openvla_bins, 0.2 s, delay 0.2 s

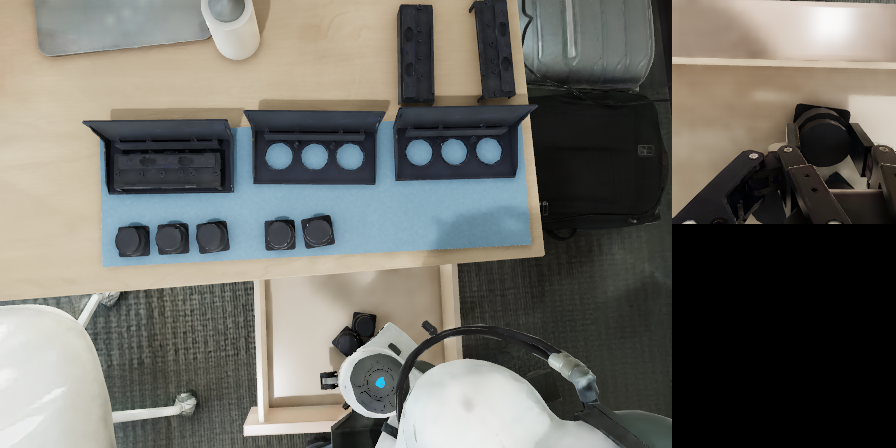R 40 273 989, -3 25 97, -100 6 -5, 40. Camera 793, 4 -7 -100

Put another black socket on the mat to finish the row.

129 126 113 128 128 128 0
